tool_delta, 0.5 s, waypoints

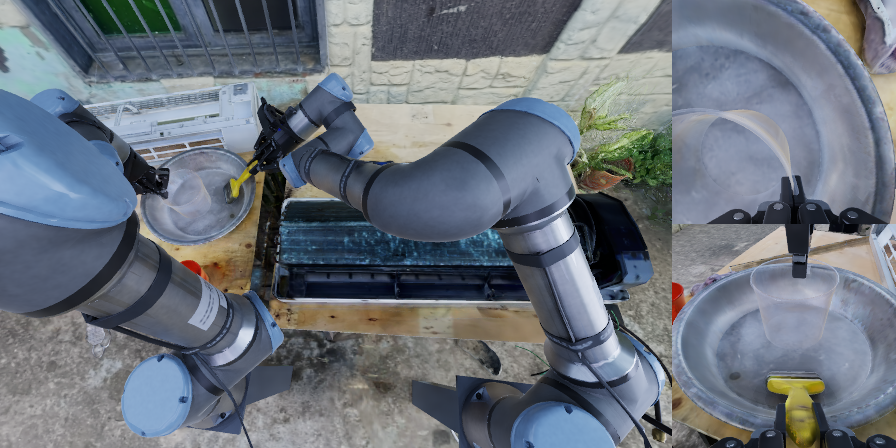R -257 681 486, -78 56 -29, -36 0 93, 21. L -491 685 412, 7 100 2, -98 7 -19, 4. Camera 761, -4 91 42, 100 5 0

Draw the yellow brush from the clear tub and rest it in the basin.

R497500503500500500486 L500500500500500500499
